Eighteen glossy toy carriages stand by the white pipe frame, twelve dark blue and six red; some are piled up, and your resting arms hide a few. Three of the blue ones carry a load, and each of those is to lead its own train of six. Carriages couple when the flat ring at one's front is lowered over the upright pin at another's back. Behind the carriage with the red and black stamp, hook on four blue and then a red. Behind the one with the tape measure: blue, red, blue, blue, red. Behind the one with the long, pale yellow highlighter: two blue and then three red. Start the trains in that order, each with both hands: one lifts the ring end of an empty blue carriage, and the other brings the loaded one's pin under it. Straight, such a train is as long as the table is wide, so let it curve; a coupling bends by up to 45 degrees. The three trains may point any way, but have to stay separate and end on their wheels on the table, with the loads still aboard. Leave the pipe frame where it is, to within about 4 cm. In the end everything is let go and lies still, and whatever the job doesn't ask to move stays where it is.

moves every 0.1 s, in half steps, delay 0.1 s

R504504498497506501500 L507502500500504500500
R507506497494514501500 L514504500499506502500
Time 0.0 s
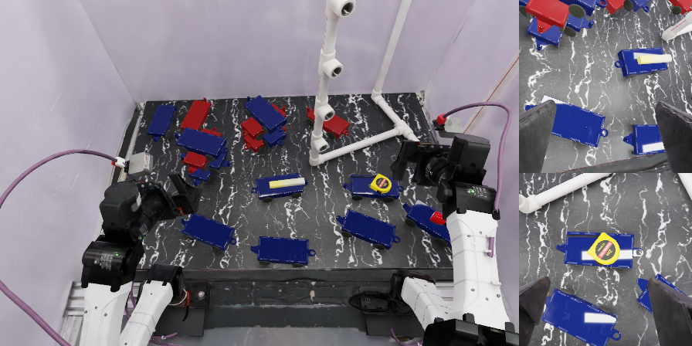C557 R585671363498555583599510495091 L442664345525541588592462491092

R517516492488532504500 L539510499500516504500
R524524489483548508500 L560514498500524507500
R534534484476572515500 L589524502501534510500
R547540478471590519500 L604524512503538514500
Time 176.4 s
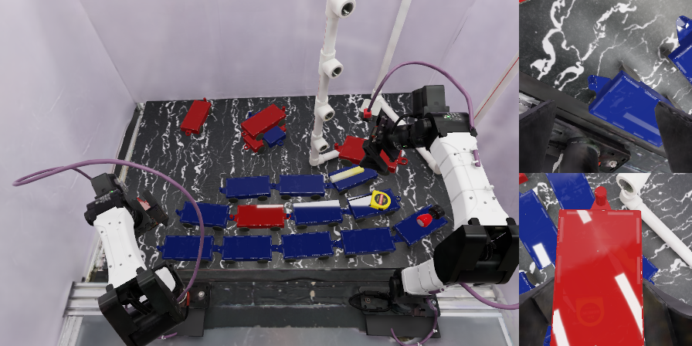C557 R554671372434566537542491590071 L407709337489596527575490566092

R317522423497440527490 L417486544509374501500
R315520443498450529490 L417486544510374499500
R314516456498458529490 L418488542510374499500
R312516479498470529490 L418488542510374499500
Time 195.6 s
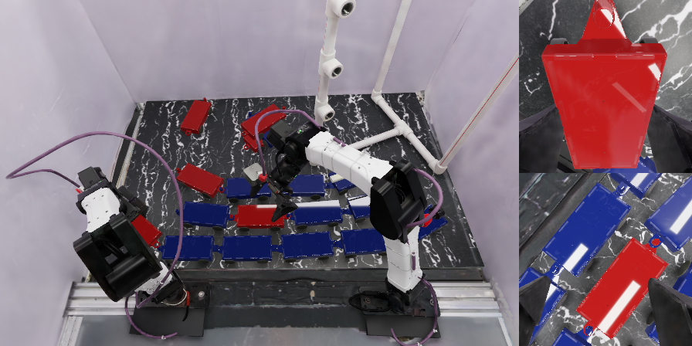C557 R488692346433555450441501581091 L389719347479596521563497578071

L504534493486500489490
L501532498487500491490
L497520501492500495490
L495506504
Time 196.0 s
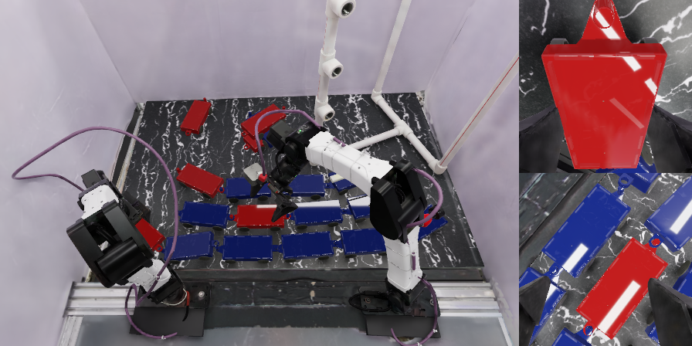C557 R488692346433555450441501581091 L391725345486598512562499578071

L492494509
L491490511
L491490511
L491490511
L491490511
L491492511
L492492509
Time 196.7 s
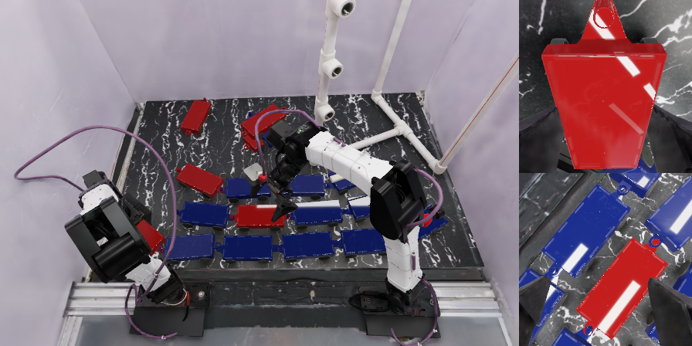C557 R488692346433555450441501581091 L391726345487599511562499578071

L495494508
L497496505
L498496503
hold
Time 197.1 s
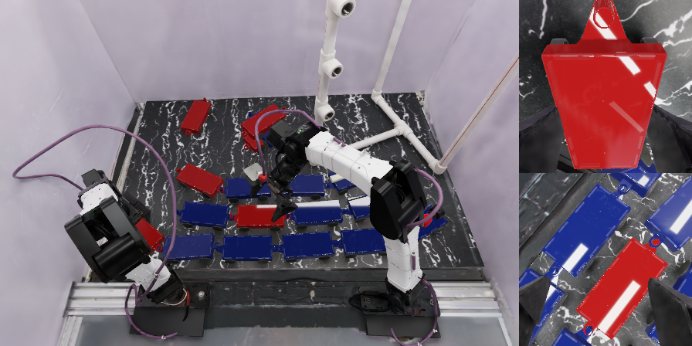C557 R488692346433555450441501581091 L390726346486598512562499578071

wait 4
L500500500500500500523
L500500500500500500523
L500500500500500500520
hold
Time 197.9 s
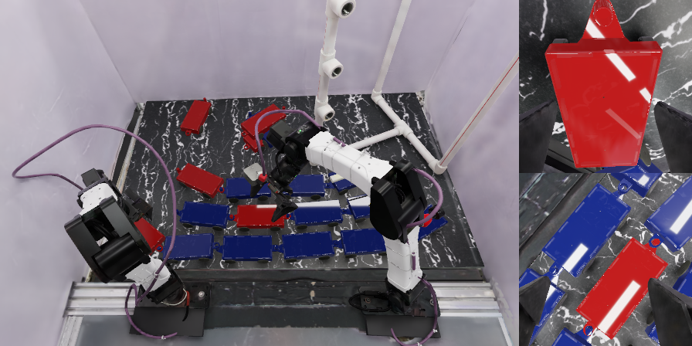C557 R488692346433555450441501581091 L390725346486598512562499578091

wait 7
L499490502503500502500
L497480505507500507500
L492460509516500512500
L490444512521500516500
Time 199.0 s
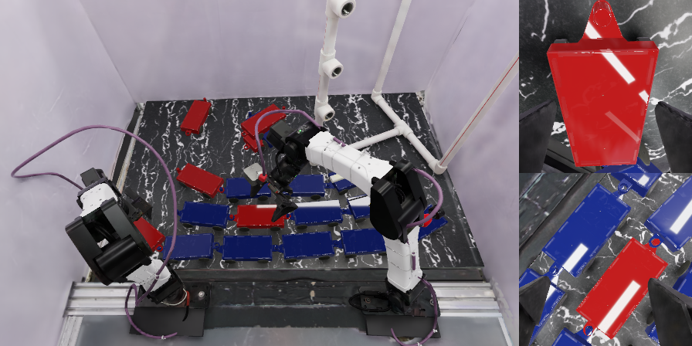C557 R488692346433555450441501581091 L390724347484598515562498578092

L494440513517502514500
L504444512512504510500
L532448528505516508500
L559452541503526507500
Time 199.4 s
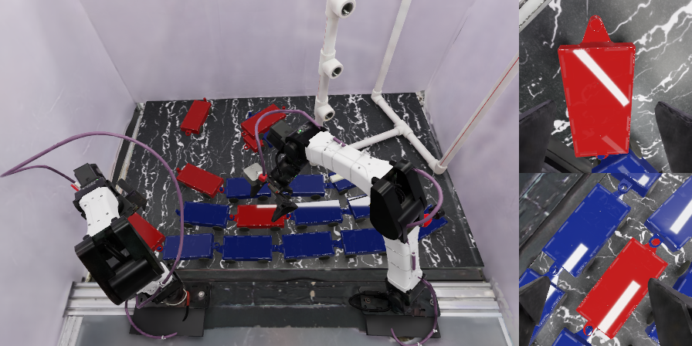C557 R488692346433555450441501581091 L388714350475593526563495577092

L599452568502544511500
L620454584506550513500
L631454596509554515500
L629456602512554518500
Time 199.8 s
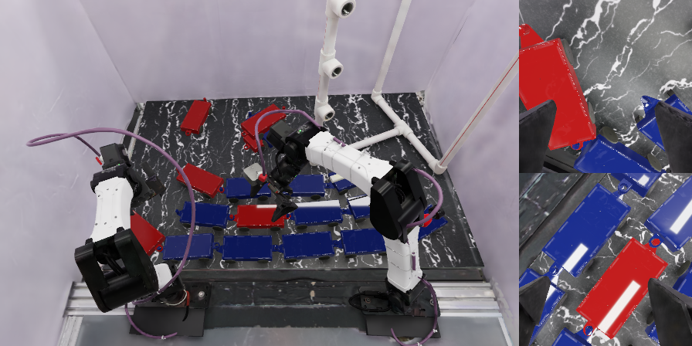C557 R488692346433555450441501581091 L404705362479590538583496556092

L624458606515554517500
L621462611516554515500
L623458619522558514500
L624454625526560515500
